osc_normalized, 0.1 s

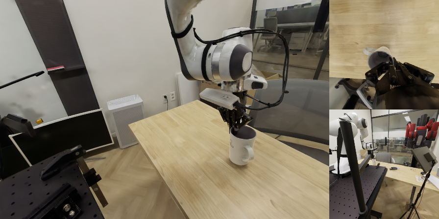R 647 55 121, -2 -7 -100, 22 97 -7, 6. Camera 166 -172 502, 54 70 -47, 75 -65 -11

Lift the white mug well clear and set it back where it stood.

[0.001, 0.000, -0.019, 0.000, 0.000, 0.000, 1.00]
